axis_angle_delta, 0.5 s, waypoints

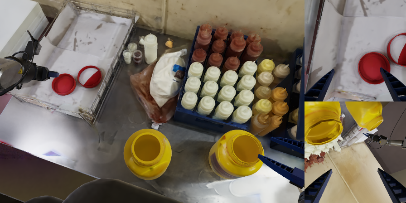R 344 -270 359, 29 88 -37, -71 46 53, 102. L 463 560 113, 47 13 -87, 17 -98 -5, 101. Camera 133 -23 925, 39 13 -91, 31 -95 0

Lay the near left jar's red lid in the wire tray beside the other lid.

done
